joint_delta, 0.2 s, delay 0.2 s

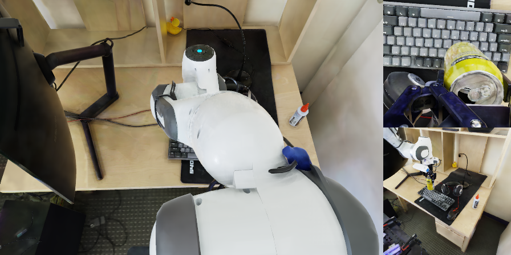R joints 6 19 1 -119 0 137 6, 579 70 153, -2 0 -100, 0 100 0, 66. Camera 167 87 936, 45 0 -89, 0 -100 0

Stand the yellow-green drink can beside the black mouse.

R459459483445507524435499
